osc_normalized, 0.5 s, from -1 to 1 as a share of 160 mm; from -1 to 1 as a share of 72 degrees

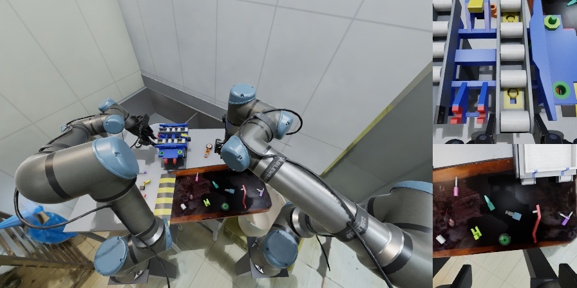R 320 -144 359, 0 -1 -100, 0 -100 1, 88. L 565 273 179, 1 -49 -87, -100 -2 0, 39. Camera -92 -51 951, 63 -4 -77, -4 -100 2

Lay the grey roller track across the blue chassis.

[0.000, 0.000, 0.000, 0.000, 0.000, 0.000, -1.00, -0.005, -0.001, -0.014, 0.009, 0.000, 0.000, 1.00]
